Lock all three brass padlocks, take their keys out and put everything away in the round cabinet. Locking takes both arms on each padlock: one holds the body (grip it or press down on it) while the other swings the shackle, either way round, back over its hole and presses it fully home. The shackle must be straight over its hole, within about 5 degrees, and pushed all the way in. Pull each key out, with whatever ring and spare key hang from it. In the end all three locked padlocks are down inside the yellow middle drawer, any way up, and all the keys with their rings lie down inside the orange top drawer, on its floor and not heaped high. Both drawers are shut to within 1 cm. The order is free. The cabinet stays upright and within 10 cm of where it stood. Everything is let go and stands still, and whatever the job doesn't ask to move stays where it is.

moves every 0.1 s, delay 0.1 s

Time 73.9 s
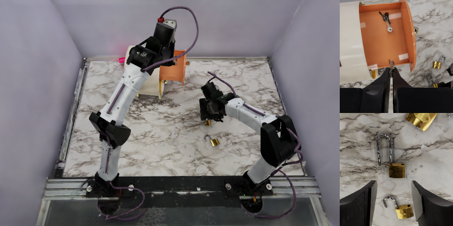C560 R548727375496591542599500510052 L500659408526557578596489476005

R503523497 L508523524
R504528496 L510530532
R503529497 L510535537
R502525500 L510538538
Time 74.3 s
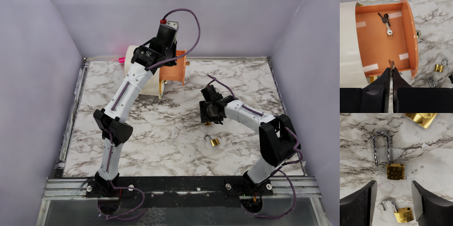C560 R548732374496591541599499510052 L502665414525558578597490477005

R500522501 L510539537
R500518501 L512539531501501498497
R500516501 L513538526
R501515500 L513534518502502498497
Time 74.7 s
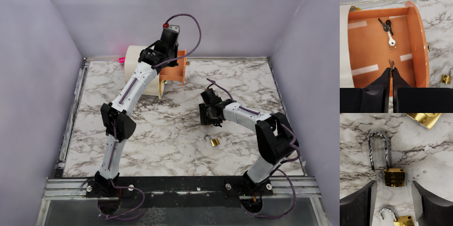C560 R548737374496591541599499510052 L504678423523559578597490479005

R501515499 L512529512503502498497
R502514498 L510521508503502497497
R502513498 L508512505504502497497
R502511498 L506497504505502496497
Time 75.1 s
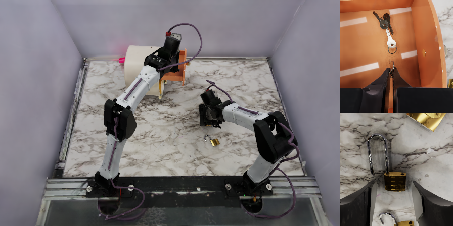C560 R548739374496591542599500510052 L505690426522561576597491479005

R502509498 L506489503505501496497
R502509497 L504488500504502497497
R502508497 L504488499504502497497
R502508497 L503488499503501497520
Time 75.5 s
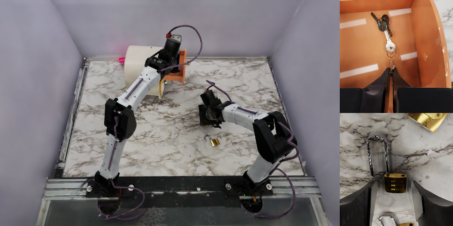C560 R548739374496590543599500510052 L506692427523560577597490479005

R502508497 L503489498503502498520
R502507496 L502488498503501498517
R502507497 L501489498502501498500
R502507497 L501489498
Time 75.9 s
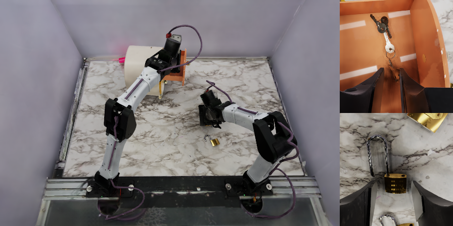C560 R548740374496590543599500510052 L506691427523558578597490479023

R502507497 L501492499
R502507497 L501497499
R502507497499499500460 L500495500
R502507497499499500460 L499490500
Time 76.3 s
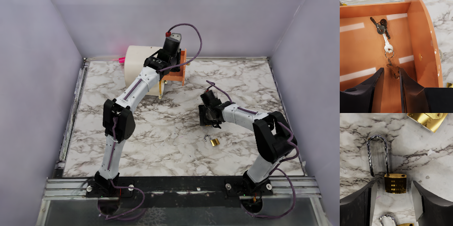C560 R548740374496590543600500510046 L506689427525557578597489478023

R501507496499498500460 L497477498
R501508494498499500471 L496468495
R501503494498499500471 L496466490500501502500
R501498494497499499471 L497474485499502505500
